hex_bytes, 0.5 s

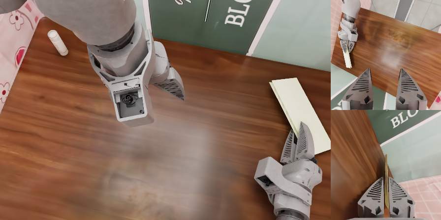R 349 708 195, 36 31 88, 43 -89 14, 16. L -25 516 201, 15 99 3, -97 16 -16, 105. Camera 745, 0 94 33, 100 0 0

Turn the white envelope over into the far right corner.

8677DB6C08028067F872A8008008008008008001D3
